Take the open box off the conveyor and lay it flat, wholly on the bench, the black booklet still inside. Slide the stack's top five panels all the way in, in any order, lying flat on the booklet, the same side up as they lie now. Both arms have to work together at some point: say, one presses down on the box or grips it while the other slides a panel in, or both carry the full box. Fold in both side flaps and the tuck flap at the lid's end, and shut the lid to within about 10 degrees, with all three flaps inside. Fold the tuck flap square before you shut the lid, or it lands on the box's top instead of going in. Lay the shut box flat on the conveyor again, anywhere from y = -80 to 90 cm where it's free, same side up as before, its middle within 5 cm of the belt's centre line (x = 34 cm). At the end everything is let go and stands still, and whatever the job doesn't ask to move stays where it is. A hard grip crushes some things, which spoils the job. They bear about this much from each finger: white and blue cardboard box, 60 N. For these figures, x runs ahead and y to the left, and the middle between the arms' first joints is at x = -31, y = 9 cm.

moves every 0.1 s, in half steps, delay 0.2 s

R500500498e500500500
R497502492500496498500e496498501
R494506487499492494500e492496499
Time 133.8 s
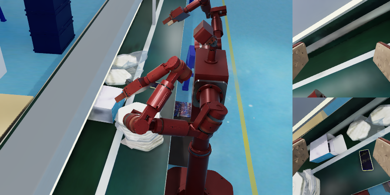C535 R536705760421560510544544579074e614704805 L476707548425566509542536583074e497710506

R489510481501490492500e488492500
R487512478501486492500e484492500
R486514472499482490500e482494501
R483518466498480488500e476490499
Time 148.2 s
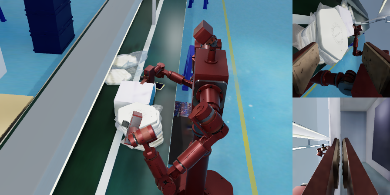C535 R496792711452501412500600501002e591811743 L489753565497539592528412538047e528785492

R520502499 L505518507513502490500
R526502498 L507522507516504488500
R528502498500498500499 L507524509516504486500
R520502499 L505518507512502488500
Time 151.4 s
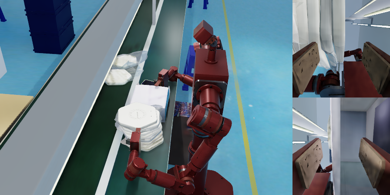C535 R520799710453501412500600501040e613813737 L494783580510500599500400500047e553807512

hold
R506500511
R511500521
R512500525
R514500524
R514500524
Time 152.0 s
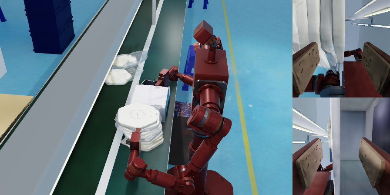C535 R522799712453500412500600501040e613812738 L494783580510500599501400500047e553807512

R514500524
R511500523
R504490518504496499460
R498478512508492497460
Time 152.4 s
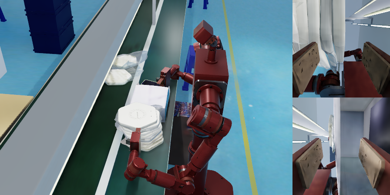C535 R524799717453500412500600501040e615812741 L494783580510500599500400500047e553807512

R493476511510492497487
R493476509508492499500
R495476509508492499500
R497484506506494499500
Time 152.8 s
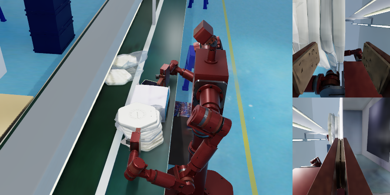C535 R524795721457506410502600505000e612810749 L494783580510500599500400500047e553807512

R495484505506494499500
R493478505508492497500
R491476505508492497500
R491476505508492499500
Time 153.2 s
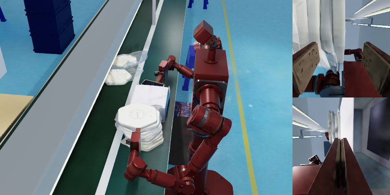C535 R523791722462511408503599511000e607809755 L494783580510500599500400500047e553807512

R491476505510492499500
R494482503506494497500
R495482505506494497500
R493478505508492499500
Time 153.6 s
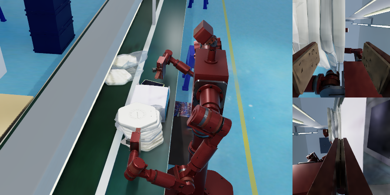C535 R521786724468517407504599517000e600806763 L494783580510500599500400500047e553807512

R491476505508492499500e461484522
R493478505508492497500e462484519
R492482503506494499500
R492484503506494499500
